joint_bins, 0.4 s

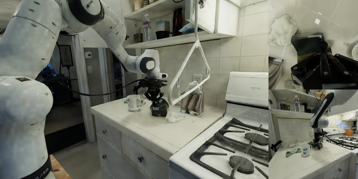R joints 14 29 -13 -103 10 136 -20, 672 26 62, 8 2 -100, -28 96 0, 0. Camera -32 -461 356, 71 67 -21, 67 -74 -6

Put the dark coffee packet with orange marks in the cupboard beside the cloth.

128 128 128 128 128 128 128 0
